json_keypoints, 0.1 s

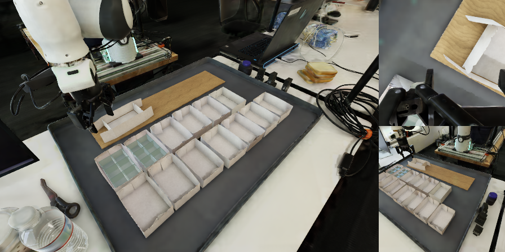R 446 -294 71, 0 1 -100, -50 86 1, 77. Camera 919 -362 469, -52 47 -72, 66 75 1
{"arm": {"points": [446.5, -294.5, 190.5, 470.2, -335.3, 70.1, 421.5, -252.0, 71.0]}}

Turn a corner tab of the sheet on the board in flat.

{"arm": {"points": [447.0, -295.2, 189.9, 471.0, -337.0, 69.7, 422.0, -253.0, 70.1]}}
